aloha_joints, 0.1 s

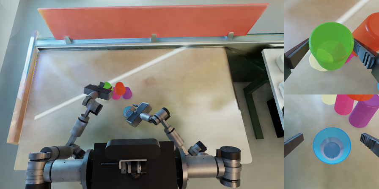R joints 116 -98 -125 -85 16 70 -9, 381 44 124, 45 49 -75, 73 -68 0, 92. L joints -99 -96 125 -107 12 78 -16, 542 197 166, 63 -20 -75, -31 -95 0, 62. Camera -23 -19 1367, 38 -2 -92, -3 -100 1
[-1.730, -1.677, 2.181, -1.859, 0.204, 1.354, -0.280, 0.68, 2.031, -1.712, -2.176, -1.480, 0.279, 1.216, -0.162, 1.00]

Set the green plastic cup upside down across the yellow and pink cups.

[-1.722, -1.675, 2.180, -1.858, 0.206, 1.339, -0.283, 0.56, 2.031, -1.711, -2.179, -1.456, 0.282, 1.193, -0.166, 1.00]
